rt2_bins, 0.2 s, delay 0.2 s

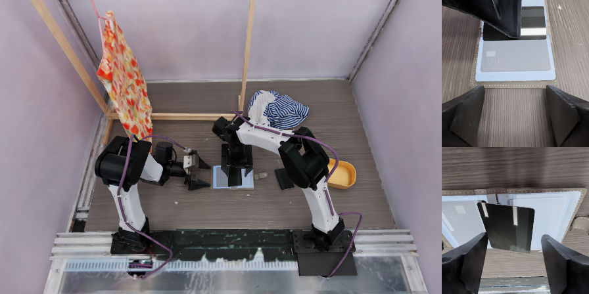R 254 -25 28, 0 -2 -100, -2 -100 2, 62. L 249 86 18, 1 -97 -23, -100 -1 1, 71. Camera -169 20 968, 50 1 -87, -1 -100 -2

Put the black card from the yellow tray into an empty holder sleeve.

0 129 128 129 130 129 128 79 129 127 124 128 128 129 50
